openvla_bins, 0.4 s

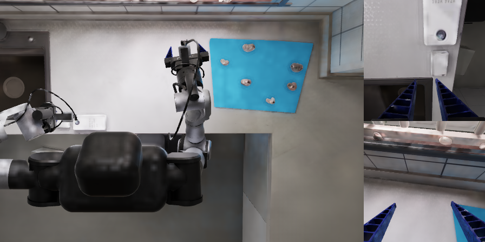R 10 -295 1201, -12 -83 54, 99 -16 -2, 103. L -548 -20 1324, -1 -7 100, 1 100 7, 36. Camera 1417, 2 7 -100

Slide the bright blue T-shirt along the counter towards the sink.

127 135 150 103 130 108 255 128 128 128 128 128 128 88
